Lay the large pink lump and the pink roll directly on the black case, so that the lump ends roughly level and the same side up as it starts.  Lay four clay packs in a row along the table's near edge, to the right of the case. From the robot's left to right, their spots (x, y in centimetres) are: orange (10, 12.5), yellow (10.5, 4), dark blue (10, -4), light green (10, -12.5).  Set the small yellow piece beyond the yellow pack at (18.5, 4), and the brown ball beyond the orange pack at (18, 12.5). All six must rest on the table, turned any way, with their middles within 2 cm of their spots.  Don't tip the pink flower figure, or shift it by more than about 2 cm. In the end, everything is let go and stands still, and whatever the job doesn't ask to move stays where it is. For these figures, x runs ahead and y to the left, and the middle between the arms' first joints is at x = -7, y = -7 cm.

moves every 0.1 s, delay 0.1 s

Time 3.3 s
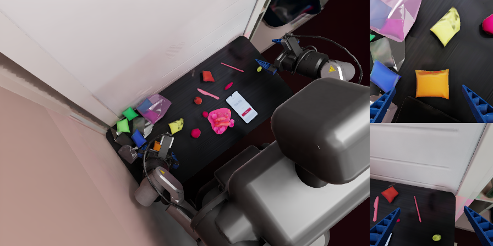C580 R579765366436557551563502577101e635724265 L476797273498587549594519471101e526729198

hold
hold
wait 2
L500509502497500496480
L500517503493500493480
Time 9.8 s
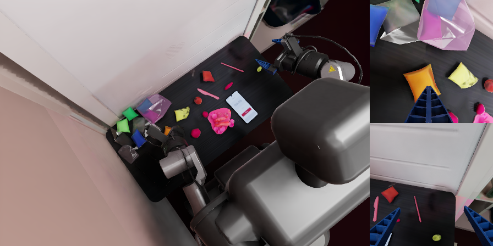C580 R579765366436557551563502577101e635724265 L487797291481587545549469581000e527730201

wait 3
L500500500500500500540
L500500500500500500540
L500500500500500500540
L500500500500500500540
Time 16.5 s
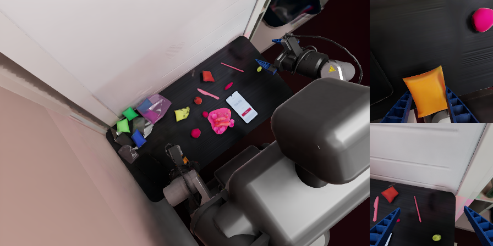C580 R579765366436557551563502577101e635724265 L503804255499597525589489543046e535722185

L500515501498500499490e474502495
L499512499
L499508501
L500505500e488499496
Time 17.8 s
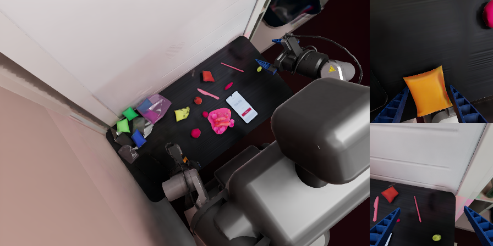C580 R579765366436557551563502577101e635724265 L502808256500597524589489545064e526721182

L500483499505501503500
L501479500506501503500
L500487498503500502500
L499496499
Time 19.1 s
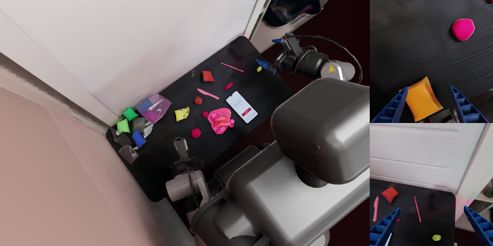C580 R579765366436557551563502577101e635724265 L505801266499593536598493521064e527722183

L512497542506521504500e504514529
L514496543507522504500e504512528
L514495540506520504500e503511527
L513494535505517504500e503508524
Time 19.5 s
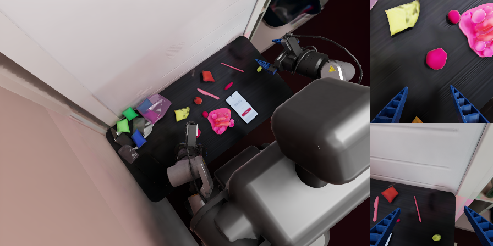C580 R579765366436557551563502577101e635724265 L510800283506590543599499489064e528727193

L511494527504514503500e503506519
L507497516503508502500e502503511
L503499506501503501500e500501504
hold
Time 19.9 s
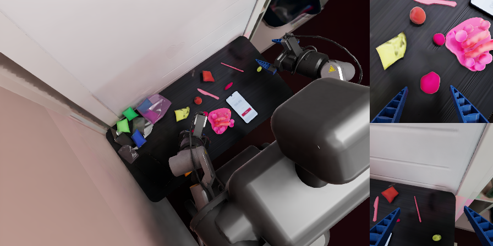C580 R579765366436557551563502577101e635724265 L513798290509589546597503476064e529729199

hold
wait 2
L500509502497500499494
L501518503495500499494
L501522504496500499500e479503510
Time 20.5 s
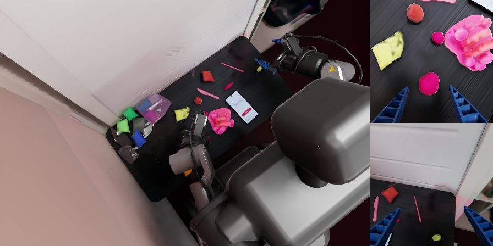C580 R579765366436557551563502577101e635724265 L513802291509590542597501476059e527729201

L501523504497500499500e474502506
L499518501
L500511501
L500505500e489500500
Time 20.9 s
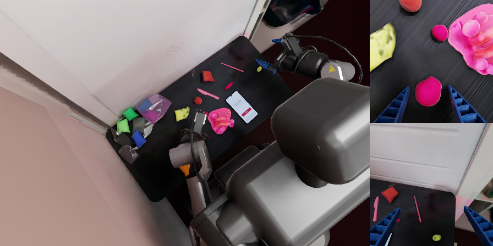C580 R579765366436557551563502577101e635724265 L513809292510591540597500476059e521730204

Le489499499
hold
hold
hold
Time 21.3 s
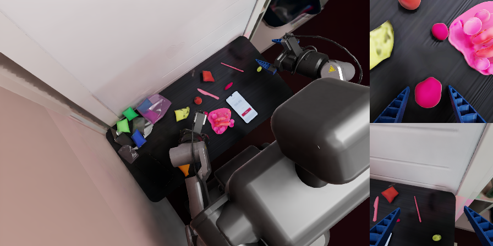C580 R579765366436557551563502577101e635724265 L514809292510591540597500476059e519730203

hold
L500500500500500500460
L500500500500500500460
L500500500500500500460
L500500500500500500464
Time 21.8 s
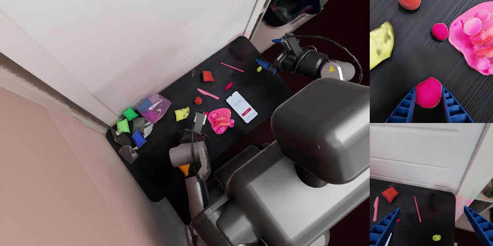C580 R579765366436557551563502577101e635724265 L514809292510591540597500476037e519730203

L500500500500500500464
L500500500500500500464
L499493500501499500490
L498485499503498500490
L491478494504494501490e490494479
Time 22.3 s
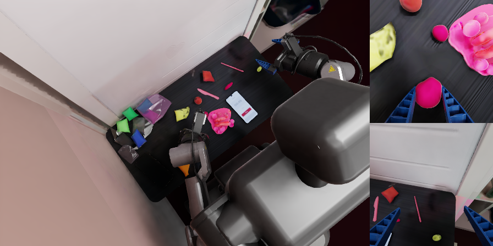C580 R579765366436557551563502577101e635724265 L513806292510590542597500477037e519729201

L485475488505491501490e488491472
L470482479503483501490
L458492469501474500490
L448497463500470500490
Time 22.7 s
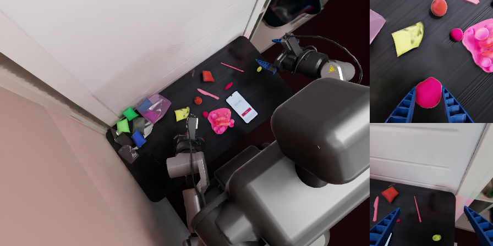C580 R579765366436557551563502577101e635724265 L501799284497588547600502502037e519726192

L447498461500468499490e510490478
L448498463500469499490e505491483
L450499464500472500490
L456498469501474500490
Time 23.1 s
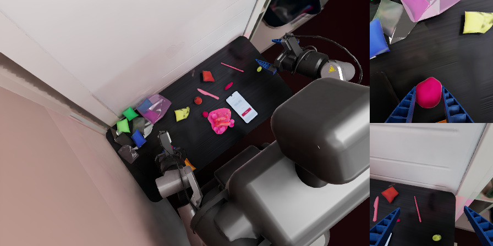C580 R579765366436557551563502577101e635724265 L480799269479588542589500545037e523723185

L462499472501476500490
L471504478499481499490e496499498
L478508482498485499490e490500499
L485513489497492499490
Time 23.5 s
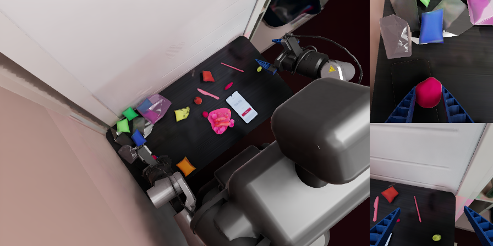C580 R579765366436557551563502577101e635724265 L467800260469589534572499569037e523723185

L490518493496497497490
L495515496497499497490e482501503
L496510498498499498490e484499500
L499506499
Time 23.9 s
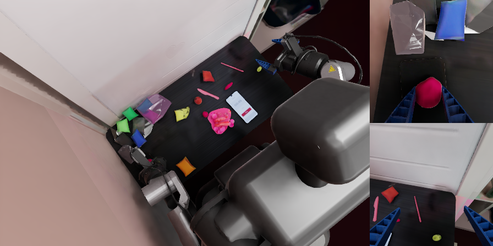C580 R579765366436557551563502577101e635724265 L465806258471591529569499572037e519724186

hold
hold
hold
L500500500499500500536
L500499500499500500536
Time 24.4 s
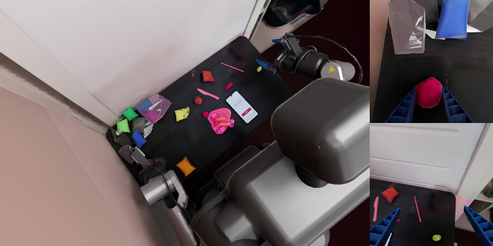C580 R579765366436557551563502577101e635724265 L465806258471591528570499572042e518724186

L500493500502500502530
L500488500504500503511
L501483499504500503500e503492485
L500479499504500504500e504491484
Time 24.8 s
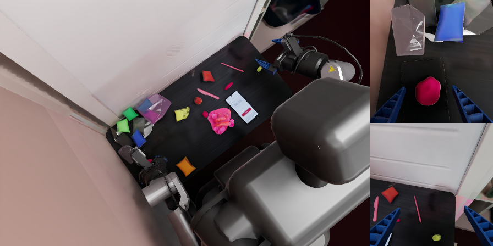C580 R579765366436557551563502577101e635724265 L465802259469589532569498572072e519722184

L500487499503500503500
L501496499
hold
hold
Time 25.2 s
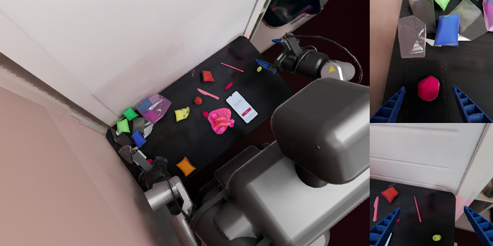C580 R579765366436557551563502577101e635724265 L465799259466587535570498572072e520721181

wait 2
L498500501500501501500e500501502
L495498505500503502500e499503504
L490497510500505503500e499505508
L485495516501507504500e498508513
L481493521502508506500e498509516
